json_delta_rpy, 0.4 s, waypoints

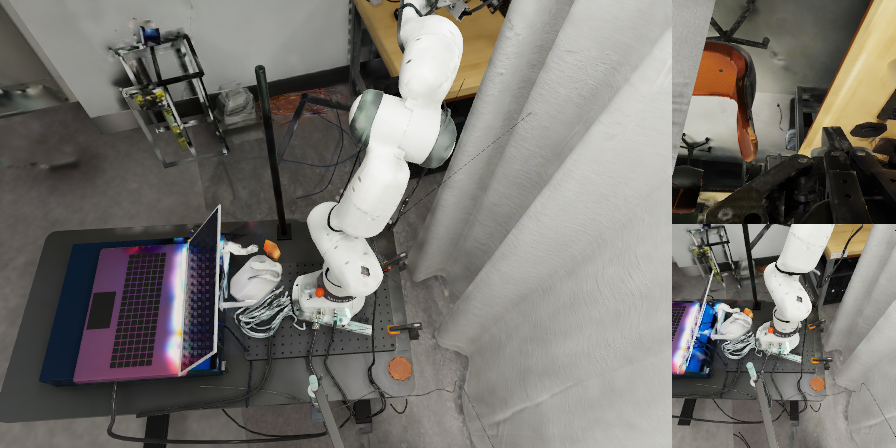R 449 610 586, 60 21 -78, -34 94 -1, 1. Camera -46 -470 1351, 3 49 -87, 100 -6 0

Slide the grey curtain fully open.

{"arm": {"position": {"x": 0.9, "y": 3.2, "z": -3.8}, "rotation": {"roll": 0.3, "pitch": 1.4, "yaw": 0.4}, "grip": 0.00}}
